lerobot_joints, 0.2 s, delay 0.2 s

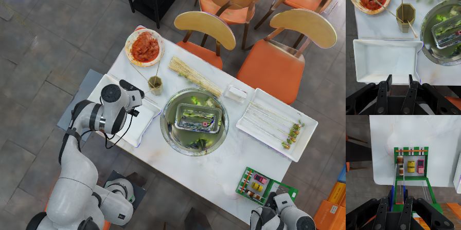R joints -18 -23 0 -155 -4 134 -108, 370 -407 202, 2 -5 -100, 100 6 2, 34. L joints 6 -21 14 -140 6 119 15, 400 431 279, -1 0 -100, 0 -100 0, 45. Camera 352 144 1475, 12 8 -99, 52 -85 0
{"right_j1.pos": -18.3, "right_j2.pos": -22.5, "right_j3.pos": 0.4, "right_j4.pos": -155.2, "right_j5.pos": -4.3, "right_j6.pos": 134.2, "right_j7.pos": -108.4, "right_grip.pos": 38, "left_j1.pos": 5.7, "left_j2.pos": -20.9, "left_j3.pos": 13.6, "left_j4.pos": -139.9, "left_j5.pos": 6.4, "left_j6.pos": 118.5, "left_j7.pos": 15.2, "left_grip.pos": 51}

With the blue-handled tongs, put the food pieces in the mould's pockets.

{"right_j1.pos": -19.1, "right_j2.pos": -18.8, "right_j3.pos": 0.5, "right_j4.pos": -155.4, "right_j5.pos": -6.3, "right_j6.pos": 138.2, "right_j7.pos": -108.1, "right_grip.pos": 36, "left_j1.pos": 5.7, "left_j2.pos": -20.9, "left_j3.pos": 13.6, "left_j4.pos": -139.9, "left_j5.pos": 6.4, "left_j6.pos": 118.5, "left_j7.pos": 15.2, "left_grip.pos": 51}
